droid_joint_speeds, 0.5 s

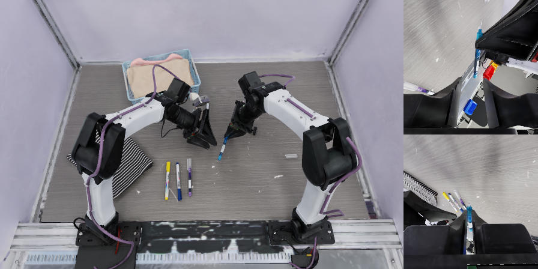R joints 22 104 79 -50 -20 45, 310 -87 116, 11 42 -90, -30 -85 -43, 9. L joints -31 113 80 -33 53 -29, 270 -23 130, -19 -81 -56, -12 -55 83, 40. Camera -159 -9 949, 49 1 -87, 0 -100 -2

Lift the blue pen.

[0.03, 0.02, -0.04, 0.07, 0.00, 0.01, 1.00, 0.00, 0.00, 0.00, 0.00, -0.01, 0.00, 0.53]
